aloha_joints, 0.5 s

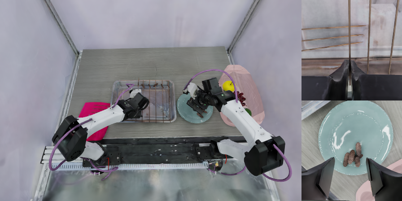R joints 15 63 49 -45 -12 -39, 241 -225 125, 42 32 -85, 80 -57 18, 60. L joints -47 83 50 -33 -21 -38, 231 113 68, 52 -5 -85, -8 -100 1, 2. Camera -154 37 941, 47 -1 -88, -5 -100 -1
[-0.826, 1.441, 0.870, -0.571, -0.363, -0.672, 0.02, 0.264, 1.103, 0.853, -0.793, -0.206, -0.678, 0.69]

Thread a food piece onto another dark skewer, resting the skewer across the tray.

[-0.826, 1.458, 0.845, -0.558, -0.391, -0.692, 0.00, 0.108, 1.118, 0.810, -0.853, -0.327, -0.694, 0.70]
